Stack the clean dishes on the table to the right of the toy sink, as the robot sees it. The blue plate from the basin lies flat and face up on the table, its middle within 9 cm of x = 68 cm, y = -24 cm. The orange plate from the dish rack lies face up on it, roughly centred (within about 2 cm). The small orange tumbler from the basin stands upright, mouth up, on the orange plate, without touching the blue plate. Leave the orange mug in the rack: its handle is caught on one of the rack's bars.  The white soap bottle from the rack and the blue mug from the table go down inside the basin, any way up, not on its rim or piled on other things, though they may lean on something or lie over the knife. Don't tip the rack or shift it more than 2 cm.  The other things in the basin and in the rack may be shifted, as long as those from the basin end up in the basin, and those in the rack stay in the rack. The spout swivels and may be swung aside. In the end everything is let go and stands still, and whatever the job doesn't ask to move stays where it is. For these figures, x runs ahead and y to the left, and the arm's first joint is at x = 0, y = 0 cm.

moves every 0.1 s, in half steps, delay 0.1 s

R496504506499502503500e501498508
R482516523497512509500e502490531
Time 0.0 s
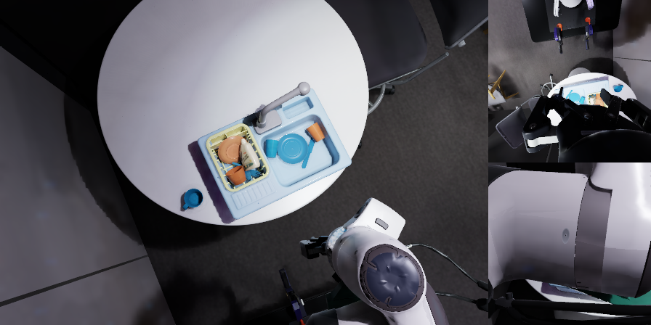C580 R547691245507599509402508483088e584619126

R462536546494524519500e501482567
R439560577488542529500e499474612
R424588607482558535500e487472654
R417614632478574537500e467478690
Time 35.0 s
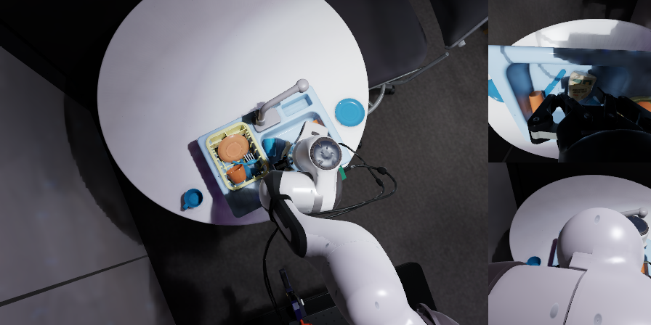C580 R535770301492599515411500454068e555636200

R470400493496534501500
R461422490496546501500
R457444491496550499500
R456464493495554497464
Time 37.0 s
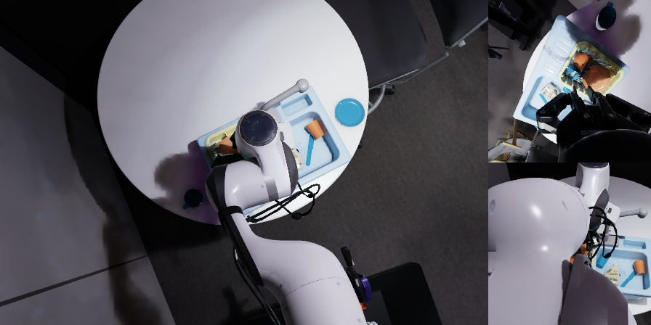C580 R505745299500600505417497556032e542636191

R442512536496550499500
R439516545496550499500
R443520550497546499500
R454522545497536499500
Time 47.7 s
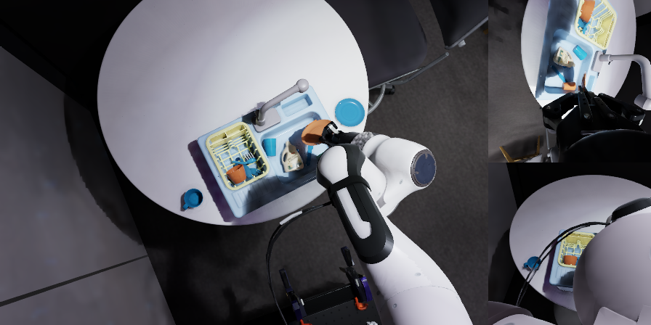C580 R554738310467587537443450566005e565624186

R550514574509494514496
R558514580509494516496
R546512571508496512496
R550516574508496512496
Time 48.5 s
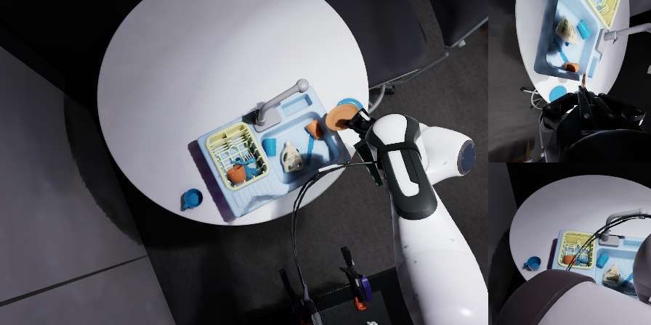C580 R573742322459581542444441558005e569631198

R544542576511494513496
R540546577511494513496
R540562577511494513496
R536576577511494513496
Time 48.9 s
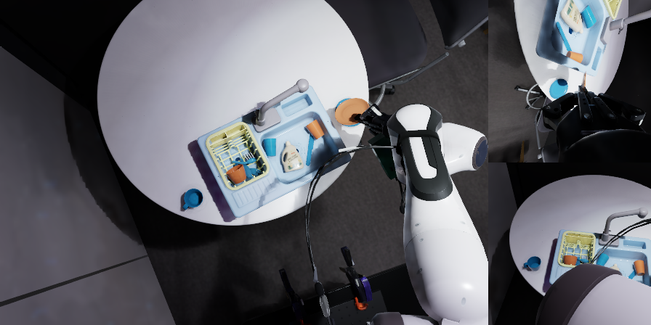C580 R580747328455578544445437554005e572636205

R531578574511496513496
R523582570510496511496
R517576564508496512496
R511566560508496512496
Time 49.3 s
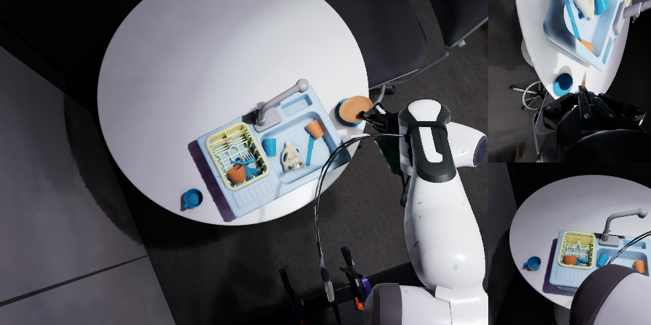C580 R586757333452575546445434551005e575644213

R507556554508498510496
R503546547508498510496
R499538540508498510496
R497530535505498509496
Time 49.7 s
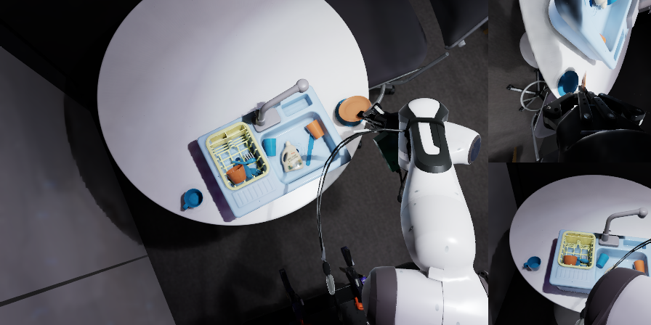C580 R588766336451574546445433550005e576651219

R496526533505500509496
R495524531505500509496
R495524531505500509496
R497524528505500509496
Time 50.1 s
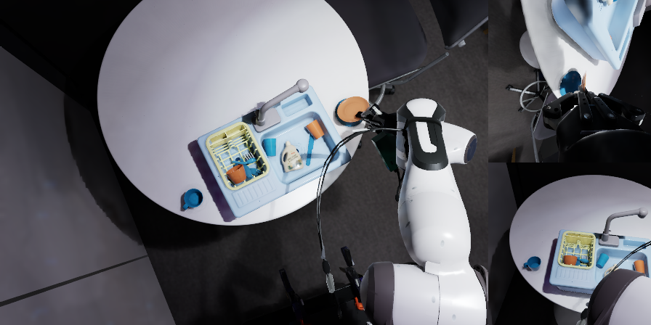C580 R588769337451574546445433549005e576653220

R497522530505500509496
R497516530505502509496
R497510528505502509496
R497508528505502509496
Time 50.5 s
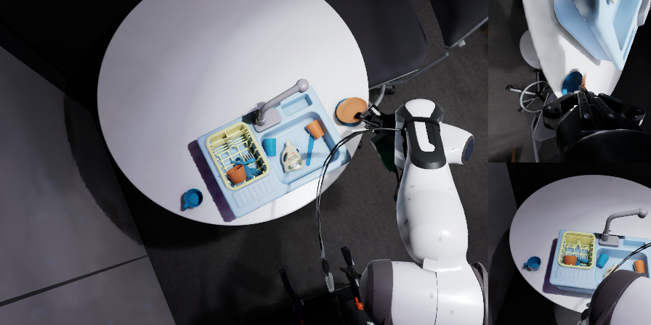C580 R588771337451574546445433549005e577655221

R497506528505500509496
R499506528505500509496
R499506523504500507496
R499506517504500505496
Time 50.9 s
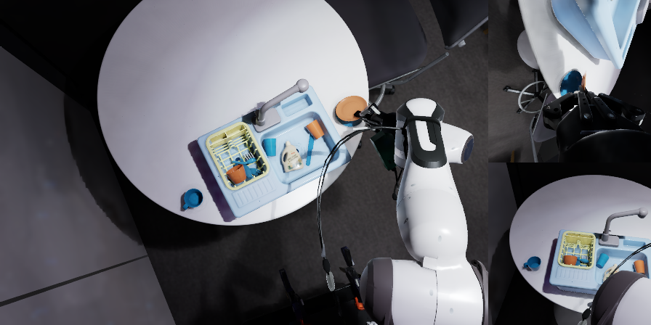C580 R587771338449572547447431549005e577656222

R499502511
R497500505
R496496501
R497496499
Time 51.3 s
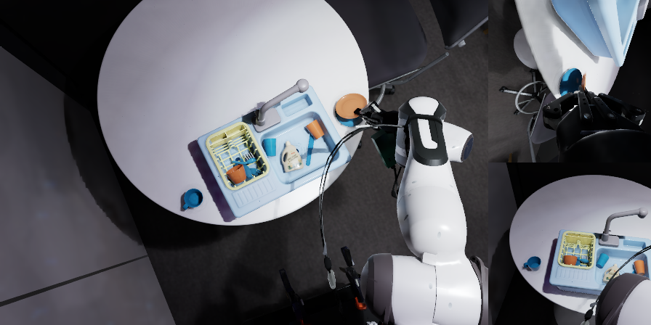C580 R588773340448571548448429548005e578658223

R499496496
R498498494
R500498494
R498498494
R500498494
R500498494
R498498494
R498504494
R496512493
R494516494
R492522494
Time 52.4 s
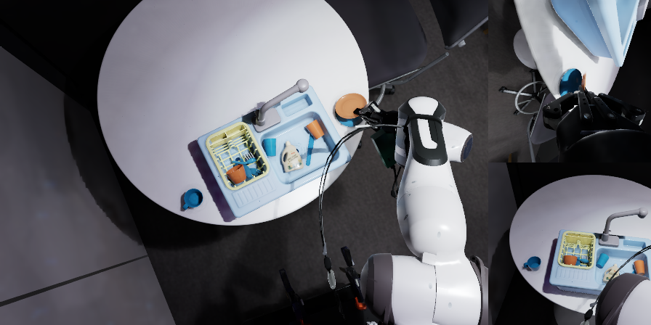C580 R587773340448570548448429548005e578658223

R494518496
R497514499
R510514492495500491518
R519516487489500487518
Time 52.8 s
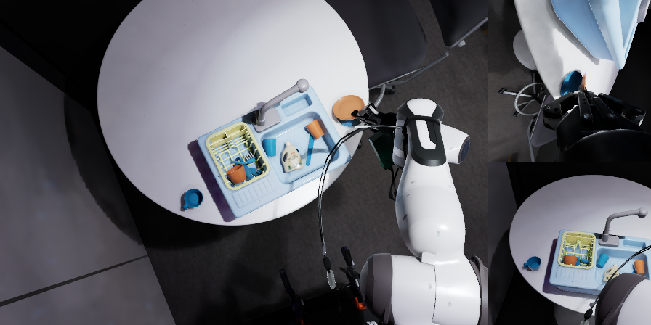C580 R586774339447570548449429548006e578658223

R530516477483500480516
R537516471479502473506
R540500468475502470500
R537484467473504469500
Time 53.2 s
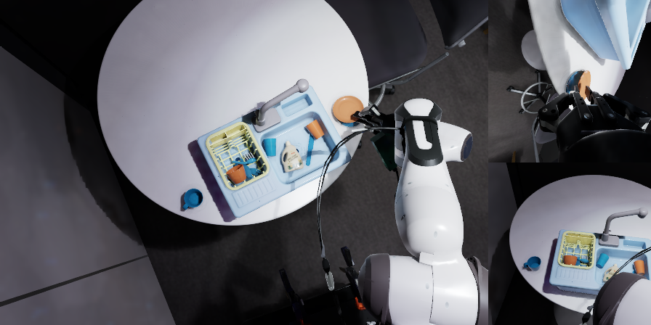C580 R590776337451576543444435551023e577658223

R530456471476498466521
R525432475481494462521
R519420481486486458518
R514416485492480456509
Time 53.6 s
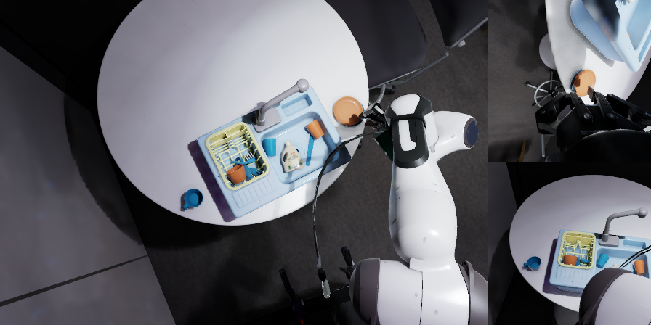C580 R593770334462586533433450554039e572655221

R508418487495474453500
R504422486497472453500
R494430483497472453500
R486438482497472453500
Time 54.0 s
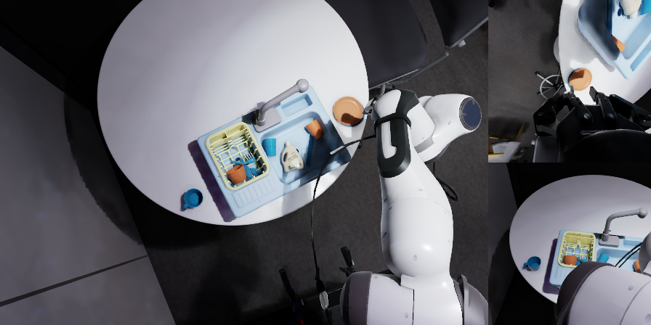C580 R594758333476593527416466543044e566649216

R472448478499472452500
R462456473500472454500
R445466467500472454500
R435472462501470453500
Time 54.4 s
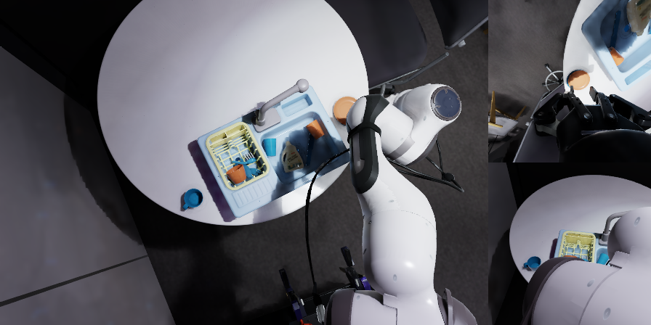C580 R589752331491597523406484530044e559645211

R428476460501470453500
R424476460502470455500
R448480471504480467500
R451478472504480467500
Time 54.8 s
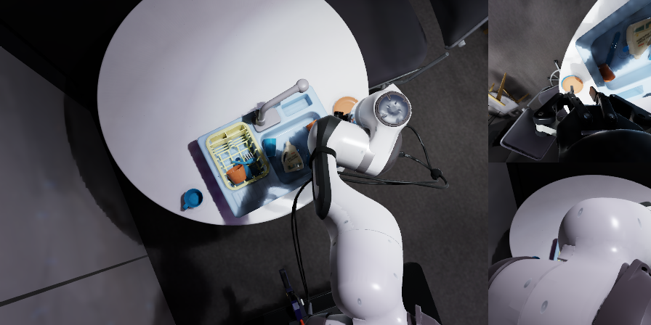C580 R576750324510597521401507512044e548642203

R451474472505476465500
R465474482505482471500
R448474481507478470500
R439476480506474467500
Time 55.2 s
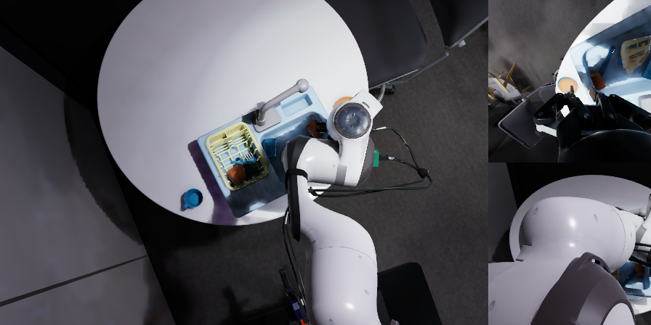C580 R568749319521595522402521500044e540641197

R454478488506480473500
R445488493506478468500
R446496501507474464500
R446510514508472460500
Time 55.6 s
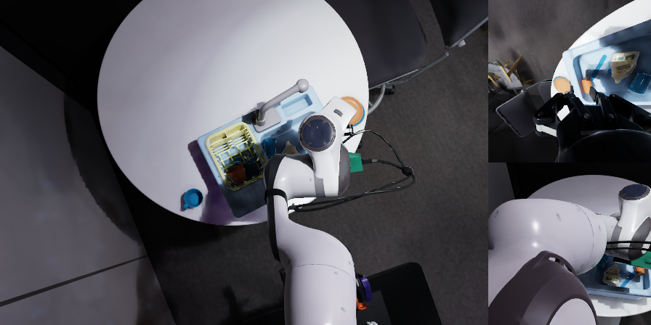C580 R559748315528593524406531490044e535641191

R449522523510472459500
R457522531511476463500
R470520537510480467500
R476510542512484473500
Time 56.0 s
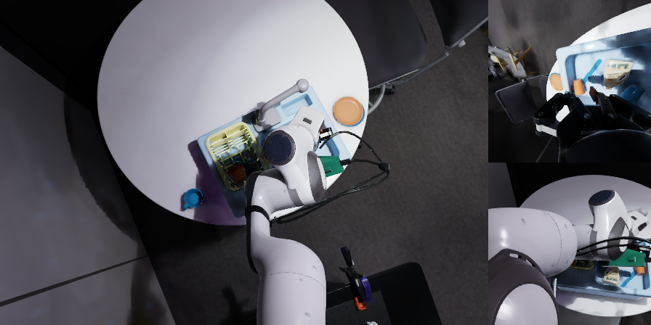C580 R550754313540587528415546476044e527646188

R479502545511486477500
R478498543511488482500
R480496540510490484500
R476496537510490484500
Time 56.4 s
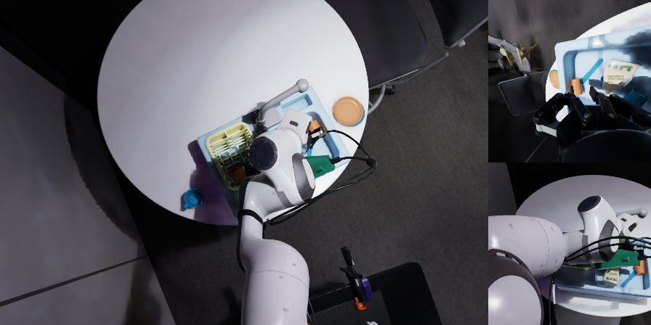C580 R549757315545584531421554471044e522652188

R476496535510490486500
R473498534510490486500
R475496532509492489500
R478494530510494491500
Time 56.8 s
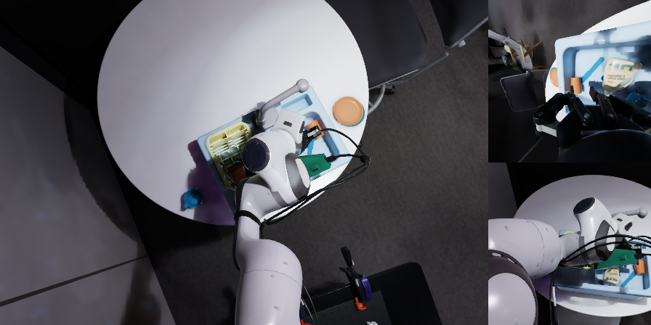C580 R547759316548582532424557468044e520654189

R480490530510494492500
R482488529509496495500
R483486526509496495500
R483486526509496495500
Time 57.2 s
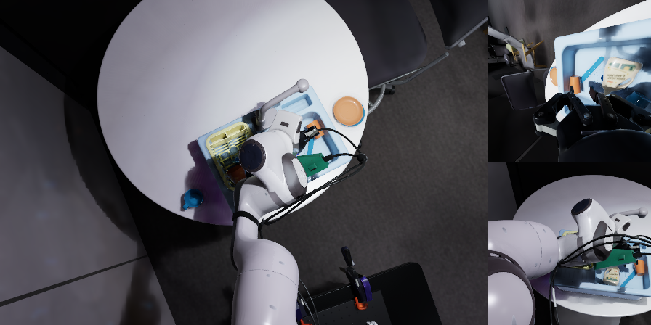C580 R547759316549581533426559468044e519656189

R487488523510496497500
R492494515506498498500
R499498509
R501500504
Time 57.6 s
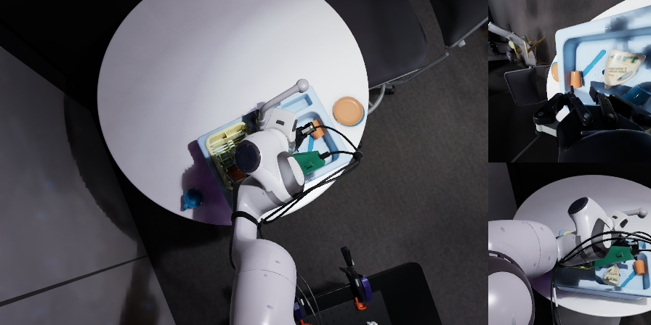C580 R545758319549579537427561469044e519657189

hold
hold
hold
hold
hold
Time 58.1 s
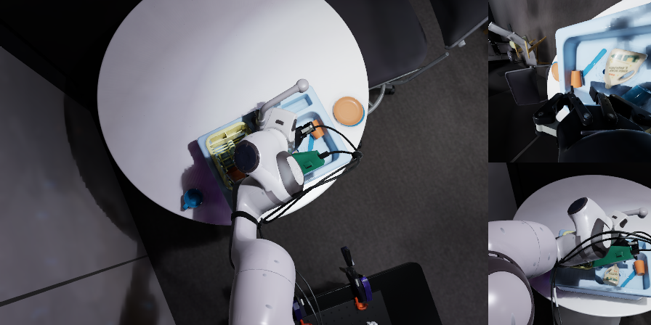C580 R545758320550578537427561469044e518657189

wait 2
R511514509500508500500
R522530516500516500500
R532544525500522500500
R532554525498526501500
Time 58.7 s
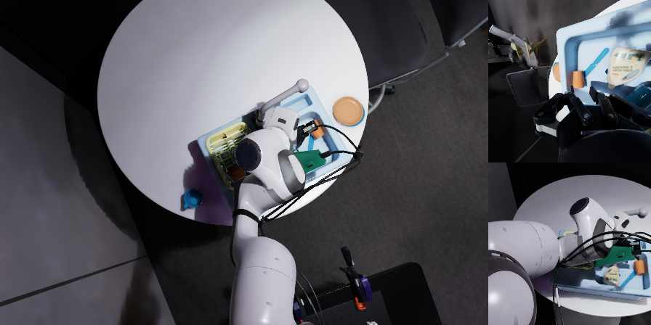C580 R546758320551578537426561471044e519658190

R521548520496522501500
R511544515496516501500
R503540510497512503500
R497532503495510504500
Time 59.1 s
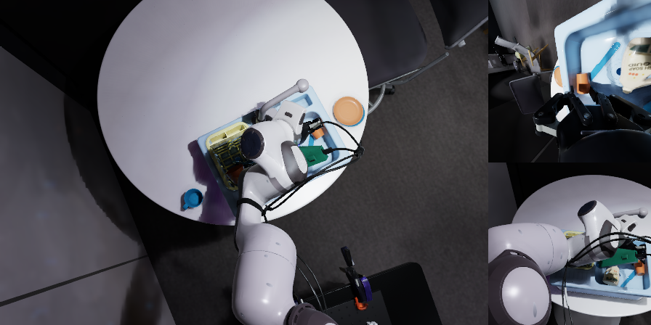C580 R553764325555577532425563479044e519664196

R497530499495508504500
R497528499496506506500
R499528498496506506500
R504530499496506506500
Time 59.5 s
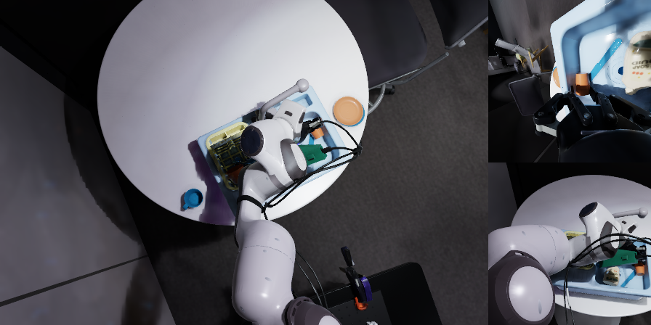C580 R553767326556577531425563480044e519667198

R504530501497504503500
R508532499497504503500
R508530499497504503500
R506526500497504503500
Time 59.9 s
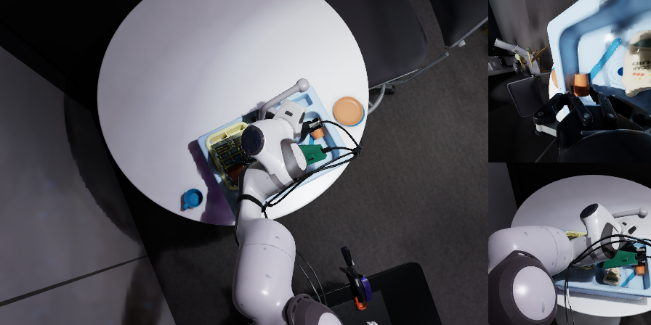C580 R553769326556577531425563480044e519668199

R503520501497504505500
R499514503499504504500
R498512501499504504500
R500512500497504505500
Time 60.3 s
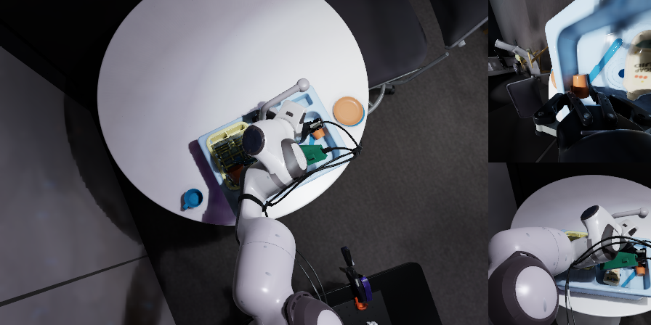C580 R554770326556577530425563480044e519669200

R500510500
R500508500
R501506497
R501506496
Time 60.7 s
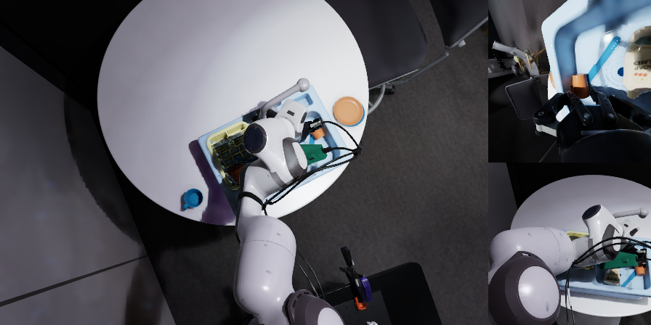C580 R554771326555578530423561481044e520669200

R501506496
R501506496
R501506496
R501506496
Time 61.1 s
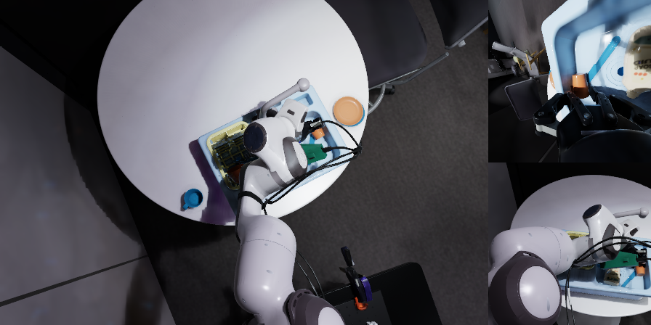C580 R554771327555578529423561481044e520669201

R501506496
R501506496
R501506496
R501506496500500500460
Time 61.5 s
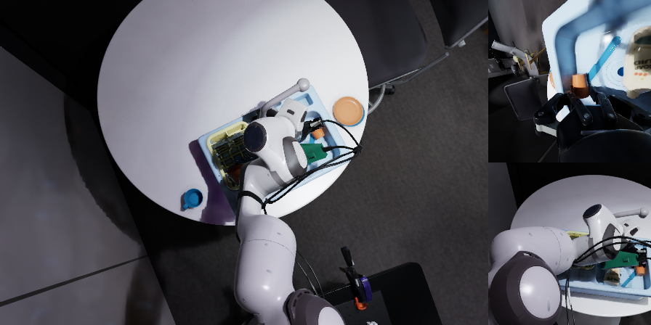C580 R554771327555578529423561480044e520669201

R501504496500500500460
R501506496500500500460
R501506496500500500460
R501506496500500500460
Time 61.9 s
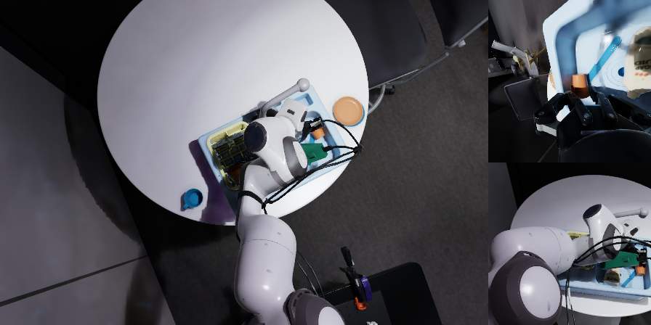C580 R554771327555578529423561480042e520669201

R501506496
R493492492
R487478487
R486446482
R484412478
R489392478502498506490
R494384481503492510490
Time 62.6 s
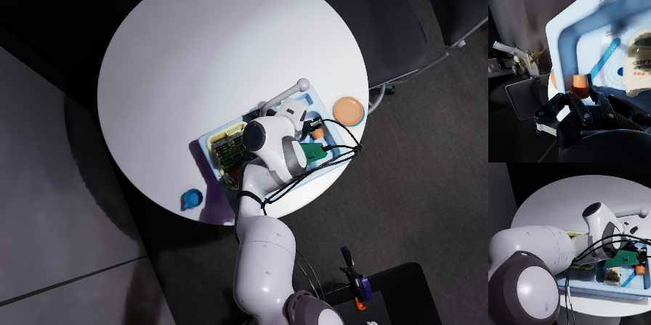C580 R554768326556578528424562480040e520668200

R511386484504484520490
R525394487507476529490
R537408490508468537490
R542422488510462543490
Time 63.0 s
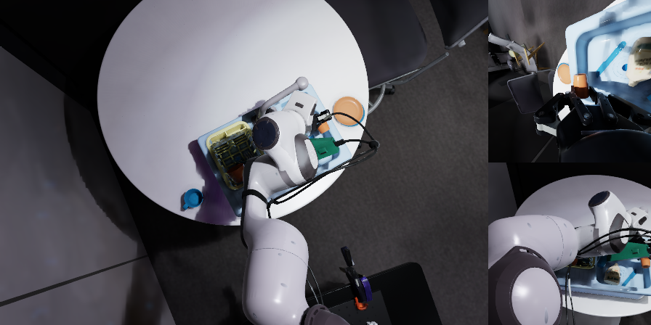C580 R556755328548581534422557476040e525657197

R536432488509460547490
R530436488509460547490
R522434489509460547490
R518428490511460547490
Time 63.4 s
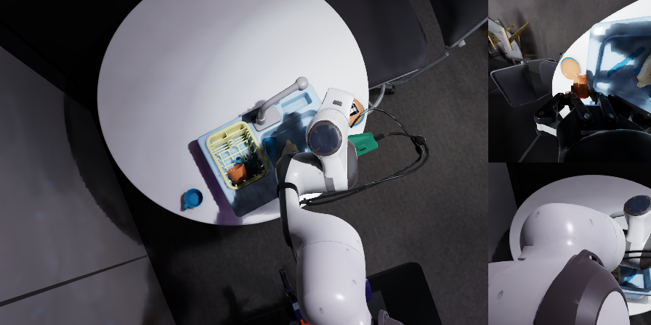C580 R566749330525587542417542463040e542643199

R504438486511472532490
R494446483510482518490
R480464479509490508490
R468482479508492504490
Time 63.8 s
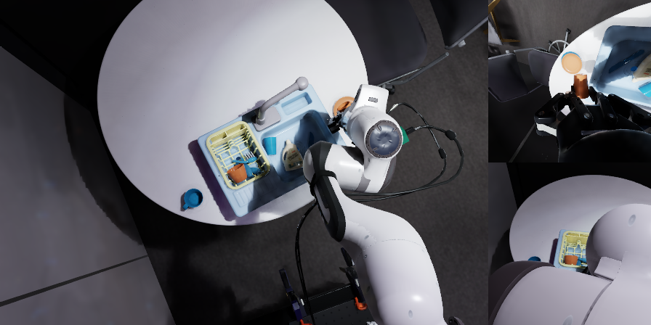C580 R571742331506589546416530454040e559634200

R473492482507496502490
R484492482504496501490
R492488484
R498486486
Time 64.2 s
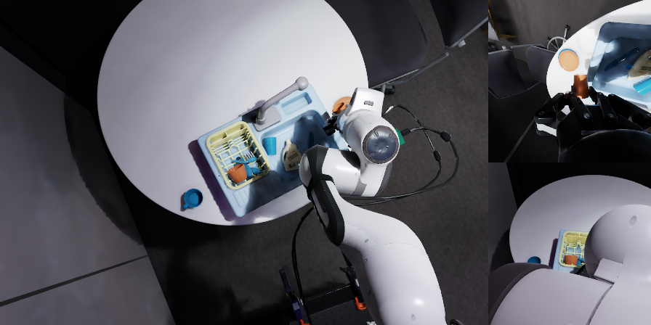C580 R567742330504588548417530452040e560633199

R499488490
R501494496
hold
R501504502
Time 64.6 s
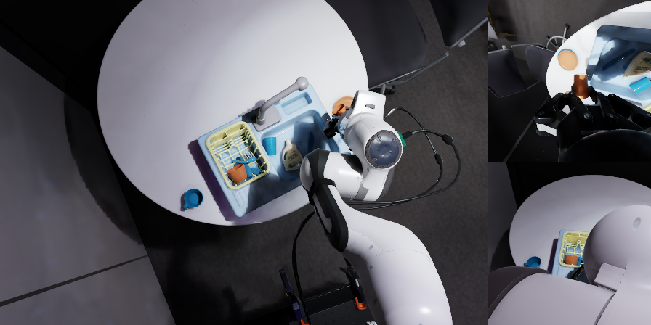C580 R567740328503588548417529452040e561631197

R501504504
R502504506
R504502505
R504504505
